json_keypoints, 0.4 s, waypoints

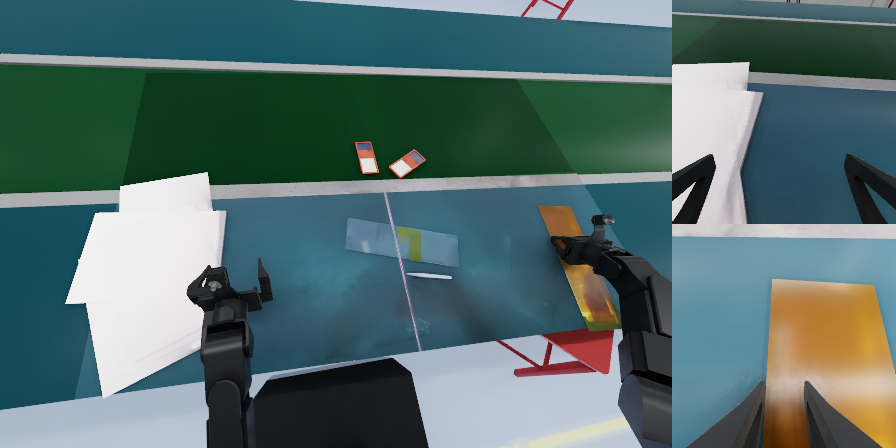R 451 -646 15, 70 -11 -71, -10 -99 5, 31. L 450 233 81, 93 2 -36, 3 -100 2, 99. Camera 272 111 647, 41 -17 -90, -15 -98 12
{"right": {"points": [367.1, -633.0, 99.9, 453.4, -620.4, 13.6, 448.5, -671.0, 16.4]}, "left": {"points": [337.9, 230.9, 124.9, 451.6, 173.7, 82.8, 447.8, 293.0, 79.9]}}

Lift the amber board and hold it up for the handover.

{"right": {"points": [326.1, -653.3, 88.0, 408.8, -641.8, -1.7, 403.5, -691.6, 1.0]}, "left": {"points": [337.9, 230.9, 124.9, 451.6, 173.7, 82.7, 447.8, 293.0, 79.8]}}
